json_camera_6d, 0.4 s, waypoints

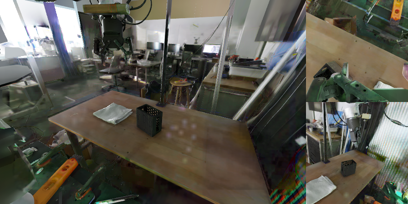R -154 -145 489, 1 99 12, -100 1 1, 88. Camera 435, 3 -89 -45
{"arm": {"position": [-0.154, -0.145, 0.489], "rotation": [-0.005, 0.121, -0.993, -1.000, 0.012, 0.007], "gripper": 0.088}}

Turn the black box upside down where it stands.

{"arm": {"position": [-0.103, -0.088, 0.631], "rotation": [0.354, -0.182, -0.918, -0.886, 0.251, -0.391], "gripper": 0.088}}
